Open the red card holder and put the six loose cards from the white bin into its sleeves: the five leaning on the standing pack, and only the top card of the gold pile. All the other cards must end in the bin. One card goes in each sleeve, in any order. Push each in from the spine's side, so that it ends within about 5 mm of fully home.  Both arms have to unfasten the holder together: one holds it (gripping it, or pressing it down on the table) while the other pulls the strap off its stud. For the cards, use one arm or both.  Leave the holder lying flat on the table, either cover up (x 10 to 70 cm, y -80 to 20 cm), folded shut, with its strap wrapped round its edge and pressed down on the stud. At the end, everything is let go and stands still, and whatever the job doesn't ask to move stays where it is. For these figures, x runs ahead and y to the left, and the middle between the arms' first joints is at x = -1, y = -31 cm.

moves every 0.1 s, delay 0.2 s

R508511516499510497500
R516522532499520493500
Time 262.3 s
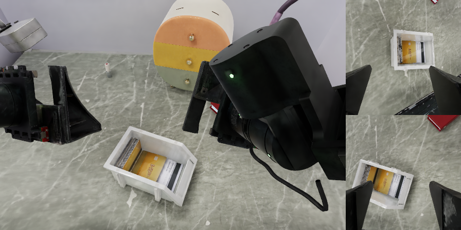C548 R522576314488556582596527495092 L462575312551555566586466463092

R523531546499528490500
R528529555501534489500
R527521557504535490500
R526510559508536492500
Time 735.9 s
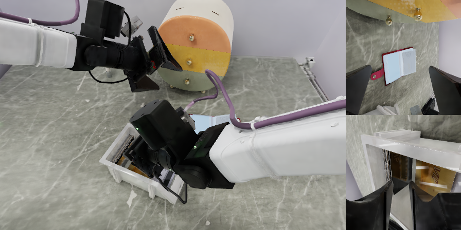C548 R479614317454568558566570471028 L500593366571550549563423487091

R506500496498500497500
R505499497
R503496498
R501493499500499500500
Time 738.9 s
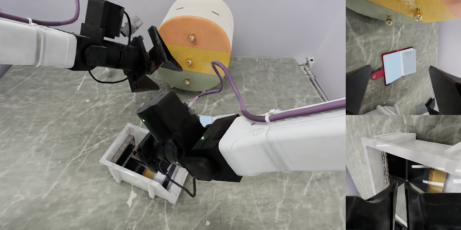C548 R482613318455570556568567471014 L500593366571550549563423487091

R506520494497499497500
R505519494497499497500
R505519494497499497500
R505518495498500497500
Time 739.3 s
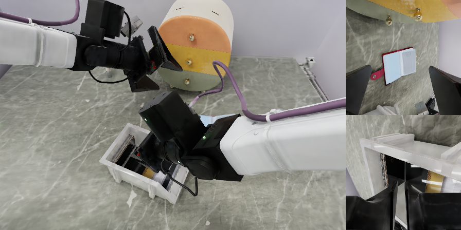C548 R483614318455570555568567471014 L500593366571550549563423487091

R504513496
R501505499
hold
R499497502
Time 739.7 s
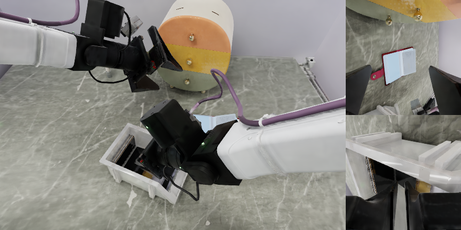C548 R485619316457573553571564470014 L500593366571550549563423487091

R500498501
hold
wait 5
R500495501 L496498485497502506476
R499491502501500502500 L492496471494503513476
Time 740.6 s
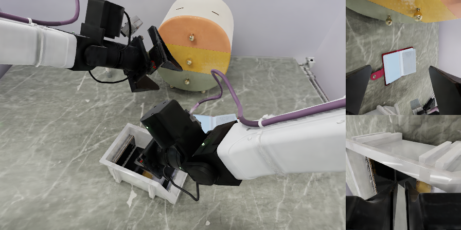C548 R484618316456573553570564470014 L500593366571550549563423487091

R499491502 L492495471494503514482
R498488502502500502500 L491491464494505518481
R497484501502500503500 L490493460493506521483
R497484501502500503500 L489502466493505518487
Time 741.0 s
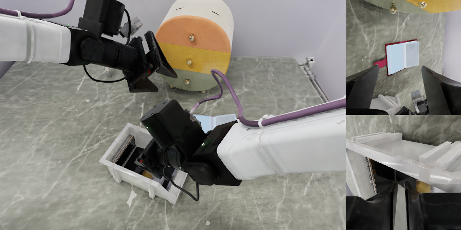C548 R484618316456573553570564470014 L499591360567558546569429489063

R502471500502501504500 L486506461492506521500
R507460497502501503500 L483509458491507523500
R513451494502501504500 L482509454491509526500
R516447492502501505500 L482506451491510527500
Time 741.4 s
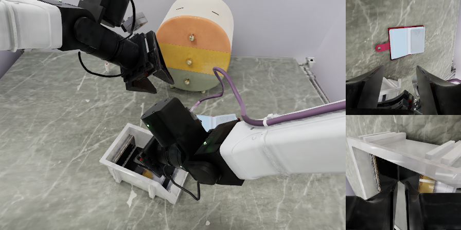C548 R485614316455571554569566471014 L496590350559571538580441489050

R515461494501501503500 L483505461493509522500
R523472491500501504500 L482507465494508520500
R530480487500501505500 L481509468494507519500
R537480483500500507500 L482509467494508520500
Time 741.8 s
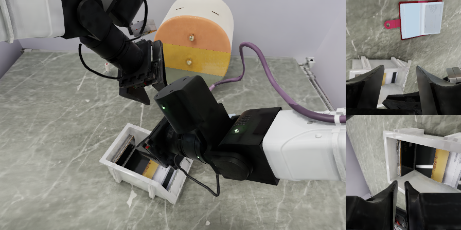C548 R488599315451565558564572474014 L494589340547583530588456484050

R528484484500499506500 L487505474496507516500
R527488484499497505500 L487505474496507515500
R530497482498496502500 L486507474496507516500
R540504478497496500500 L484509470495508518500
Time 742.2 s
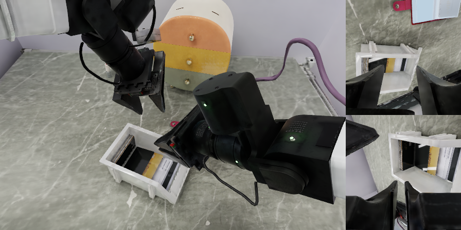C548 R498591312448559562558578475014 L491590333537590524592468479050

R532503480498496499500 L487506475496507515500
R531502488498492500500 L487507476496508516500
R532507495497489500500 L485509475495508517500
R541512500497487500500 L485510473495510518500
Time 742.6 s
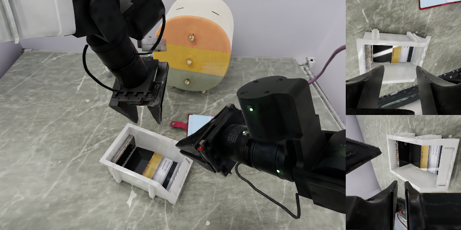C548 R509589309447557563555580475014 L489591326528594519594477474050

R528510495497487500500 L487511477495508516500
R519508496498481501506 L486514479495508516500
R515508502499477501506 L485516481495508517500
R521509511499476502500 L485518480494509519500
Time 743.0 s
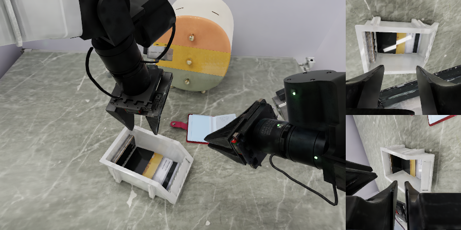C548 R522591313447558562556579475015 L488591320520597517594487467050

R515504510500480503500 L487517483494507517500
R510495509503477505500 L488520486495505514500
R511488510506475507500 L488523489495503511500
R520488518506475507500 L488525489496502509500
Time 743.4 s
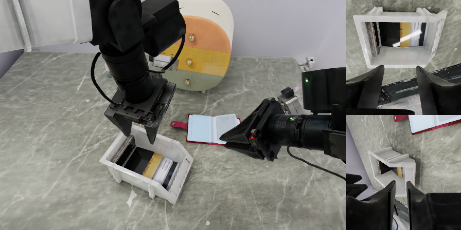C548 R532598318441562552559577476019 L487593316512598515592495461050

R516491513504480506500 L488525489495502508500
R516492506504482505500 L490526491496502507500
R519491502504486505500 L493525495498502506500
R523491504503489505500 L494525496498502505500
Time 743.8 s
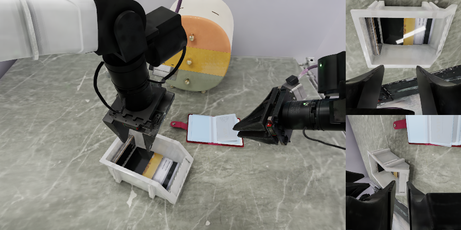C548 R541598326434560546560578484019 L485596314508599513592497461050

R531492507502492505500 L494521496498502505500
R529492504501491505500 L495516496498502505500
R527491502501491506500 L495514496498501505500
R516491499501492506500 L493513495498501505500
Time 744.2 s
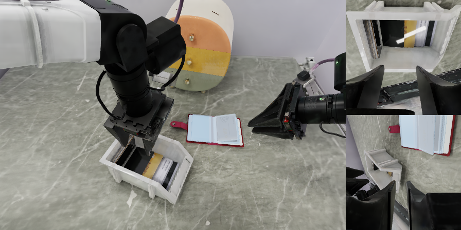C548 R552598330433559545561578487019 L485599315509599513592497461050

R510491496501492507500 L493513494497501506500
R506491496501493507500 L492514494497501506500
R507489499501494507500 L493512494497501505500
R508489500501495507500 L494510495497501505500
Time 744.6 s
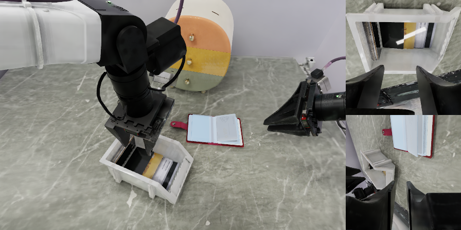C548 R559599331432560543562578489019 L485600315508599513592498461050

R505489500501495507500 L496508497498501504500
R502489499501495507500 L497505498498501503500
R501489499501496507500 L498501498
R501489499501497508500
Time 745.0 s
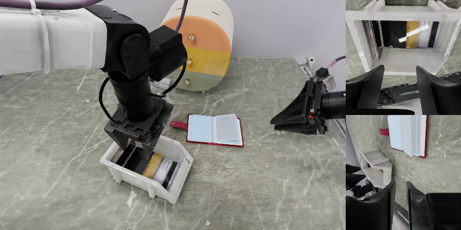C548 R564599332432560542562578489019 L484603314505599512592501460050

R502488500502497508500 L499498499
R500488500502497508500
R497488500502497508500
R494487499501497508500 L501498501
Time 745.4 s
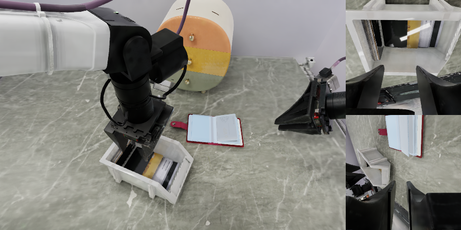C548 R566600332432560542562578489019 L483603313504599511592501460050

R493488499501497508500 L501498501
R493488500501497508500 L502498502
R493488500501497507500 L502498502
R494489500501498507500 L502498502
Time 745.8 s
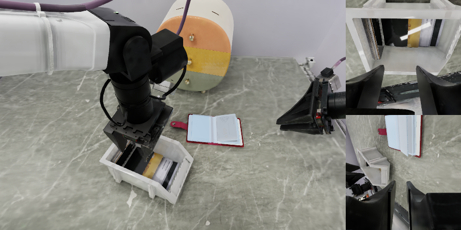C548 R567599332431560541562578490019 L483603313503599511592501460050

R495491499501499505500 L502499502
R496494499501499504500 L501499501
R498497499
hold
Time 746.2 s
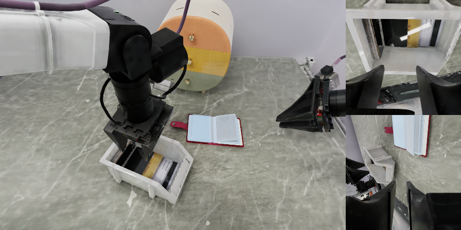C548 R565597332428556541558581492019 L483603313504599511592501460050

hold
hold
hold
hold
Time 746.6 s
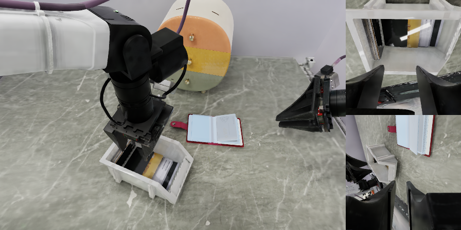C548 R565596332427554541557582492019 L483603313504599511592501460050

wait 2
L500505501501500498491
L499510503502500498491
L498516503503500497485
L498519502503500497491
L498518503504500496486
L499514506506500495491
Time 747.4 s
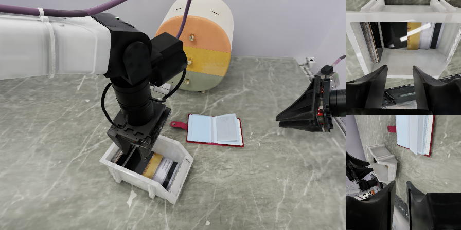C548 R565596332427554541557582492019 L483607313504599511591501459033

L499513507506500494485
L499511508507500494491
L499509509507500493486
L499508510507500493492
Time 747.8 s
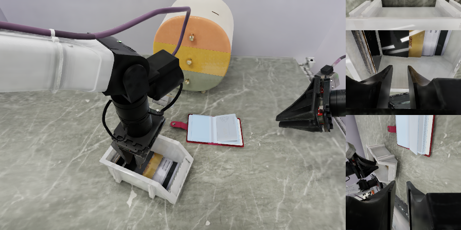C548 R565596332427554541557582492019 L482614313505599512591501458017

L500504509506499494495
L500502507505499495500
L500501505503499497500
L498503502
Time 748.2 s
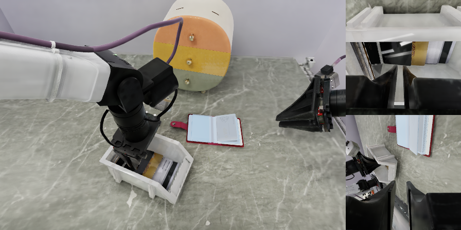C548 R565596332427554541557582493019 L482617314508599515591499458008

L497505501501499499500
L496508500500499500500
L495510499499499501500
L495509499
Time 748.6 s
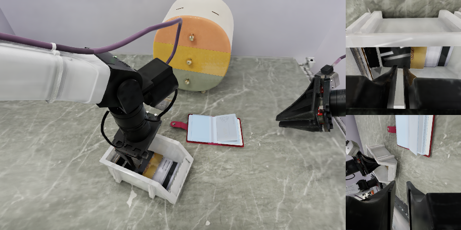C548 R565596332427555541557582493019 L483618315509598516591499458008

L495509499
L495509499
L495508499
L495508499
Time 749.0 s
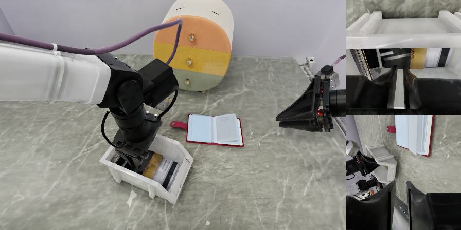C548 R565597332427555541557582492019 L483618315509598516591499458008

L495507499
L495507499
L496504500
L498502501
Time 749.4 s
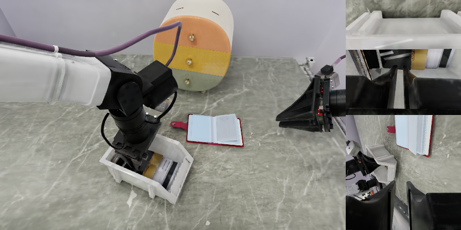C548 R565597332427555541557582492019 L482619314508599515591499458008

hold
hold
hold
hold
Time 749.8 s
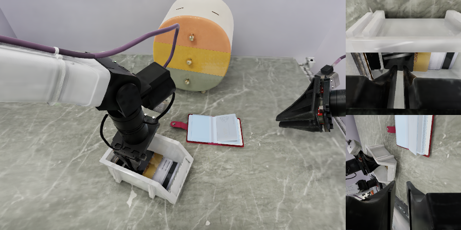C548 R565597332427555541557582492019 L481620315508598515591499459008

L500502499499500501500
L499503498
L499505498498500502500
L499505498
L499505498
L499504498498500501500
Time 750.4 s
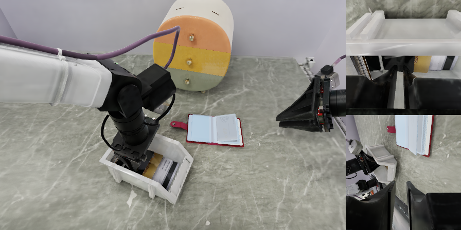C548 R565597332427555541557582492019 L481621315507599514591500459008

L499504498
L499506498498500502500
L499504498
L500502499
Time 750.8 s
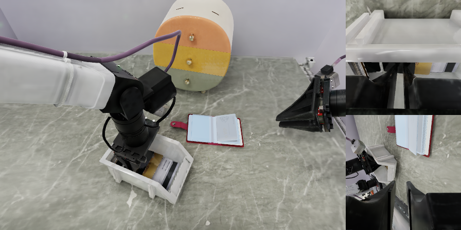C548 R565597332427555541557582492019 L481623314505599513591500459008

hold
hold
L501501498499501501506
L502501497499501501506
L503501496499502500512
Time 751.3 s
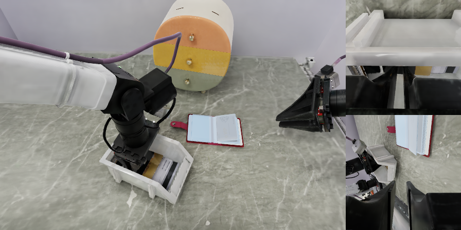C548 R565597332427555541557582492019 L480623314505599513591501459009

L505500495499502500508
L506500494499502500512
L507500493499502499507
L508500493499502499512
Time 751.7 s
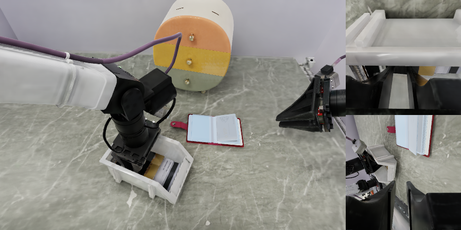C548 R565597332427555541557582492019 L480623314504599513591502458022

L509500492499503499508
L510500491499503499513
L509500491499503499508
L509500490499503499513
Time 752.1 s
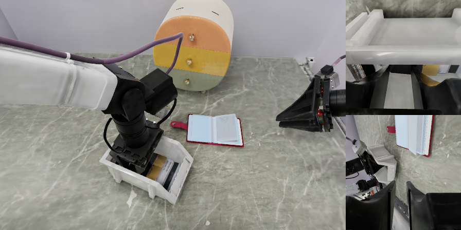C548 R565597332427555541557582492019 L481623314504599513590502457035

L508500490499503499508
L508501491499503500506
L505501492
L505501493
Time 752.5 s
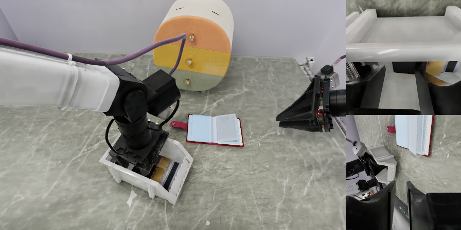C548 R565597332427555541557582492019 L482623313505599513590501456046

L505501493
L505501493
L505501493
L505501493
L505501493
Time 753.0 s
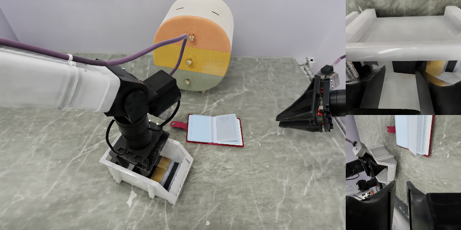C548 R565597332427555541557582492019 L482623313505599514590502456046

L505501493
L505501493
L505501493
L504501493
L504501493
L504496496500501498500
L505491498502501497500
L505485500503500496500
L505481503504500495500
L505474501502500495507
L506468499500499494507
L507462498498498494511
L507457498498497494507
L507456496497497494511
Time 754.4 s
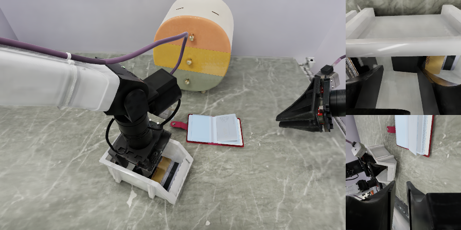C548 R565597332427555541557582492019 L483621313506599512589500455055

L505456493496496494507
L503467493497496495505
L501476495498497495500
L500485497499497496500
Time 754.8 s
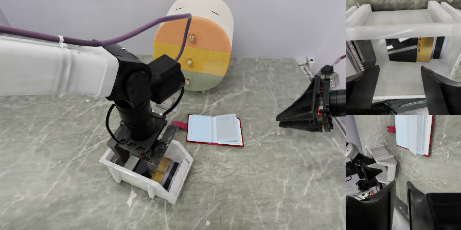C548 R565597332427555541557582492019 L485614312508599508590496456066

L501488499501497496500
L500491500501497496500
L500493501501497496500
L499493500501497497500
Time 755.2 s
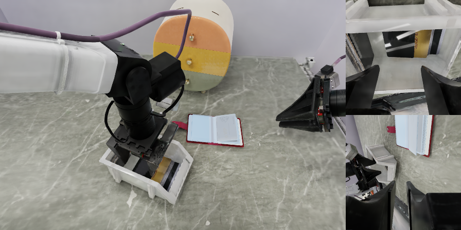C548 R565597332427555541557582492019 L485613311509599507590495456066

L500492501502497496500
L501491502502497496500
L501490502502497496500
L501489503502497496500
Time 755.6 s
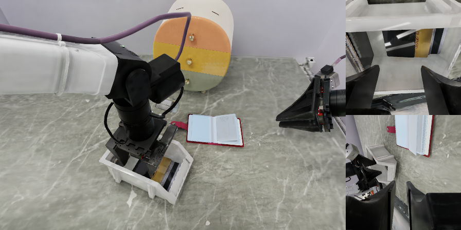C548 R565597332427555541557582492019 L484614310508600506590495456066

L501489503502498496500
L501489503502498496500
L501490502502498497500
L501494501
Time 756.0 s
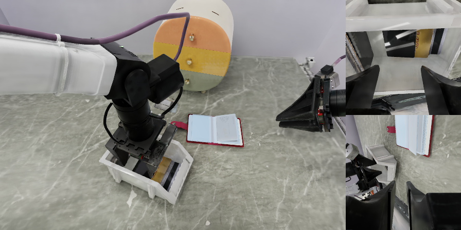C548 R565597332427555541557582492019 L485613311510599507590494457066

hold
L500502499
L500503499
L500503499
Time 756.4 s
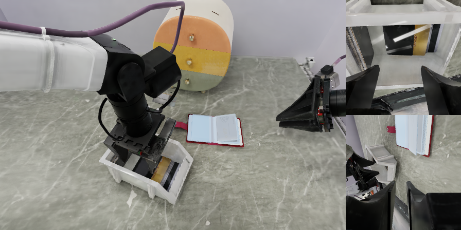C548 R565597332427555541557582492019 L485611311512599508591493459066

L500502499
L500502500
L500502500
L500502500
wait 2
L501506501500501499500
L502510502500500498500
L503514502500500497500
L503515503501500496500
L504514505501500496500
L504513506501500496500
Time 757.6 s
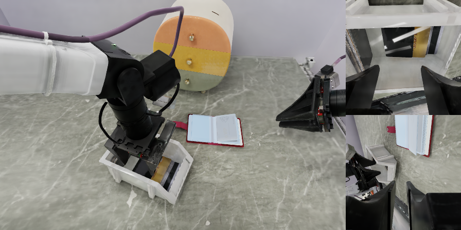C548 R565597332427555541557582492019 L485614311513599508591491459066

L504510506501500496500
L504511506501500496495
L503512504501500497495
L503512504501500497500
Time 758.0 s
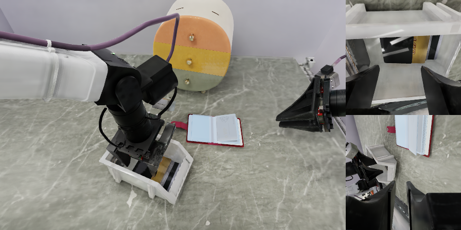C548 R565597332427555541557582492019 L486617311517598509591488459065

L503509504
L502507504
L501504503
L500504502
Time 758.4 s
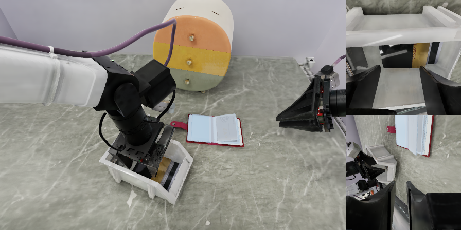C548 R565597332427555541557582492019 L487618312519598510590487459061

L499505501
L499505501
L499504501
L499503501
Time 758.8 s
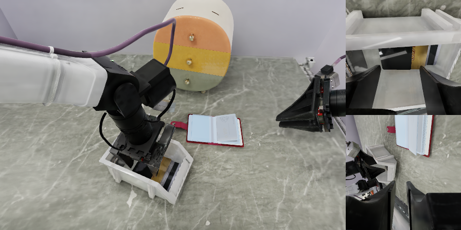C548 R565597332427555541557582492019 L487619312519598510590486460061

hold
hold
hold
hold
